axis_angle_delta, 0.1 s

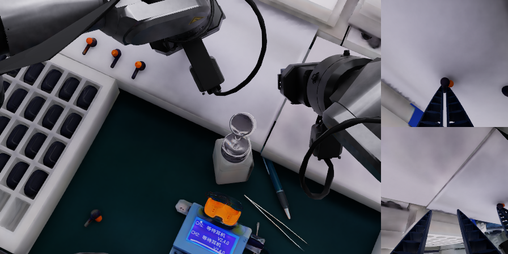R 542 -30 114, 44 29 -85, -52 86 3, 44. L 540 171 65, 26 0 -97, -75 63 -20, 4. Camera 146 -20 861, 29 14 -95, 43 -90 0

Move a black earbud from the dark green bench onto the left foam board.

right position: 0.0 0.0 0.0; rotation: -0.89 0.37 0.27 0.1; gripper: 4.5
left position: 0.0 0.0 -0.5; rotation: -0.85 -0.17 0.51 0.2; gripper: 0.0
